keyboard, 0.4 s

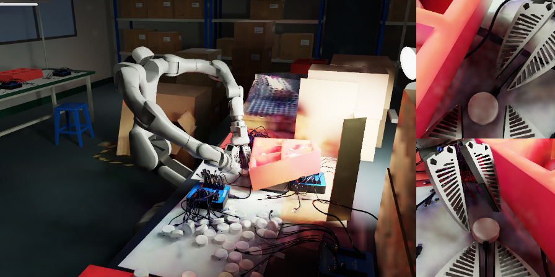R 159 810 1711, 40 58 71, 87 1 -49, 18. L 183 802 1773, 10 90 -42, -98 1 -21, 58. Camera 845, 0 34 94, 100 0 0

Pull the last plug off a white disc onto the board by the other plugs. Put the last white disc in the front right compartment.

R> d1 f2 w2 L> f5
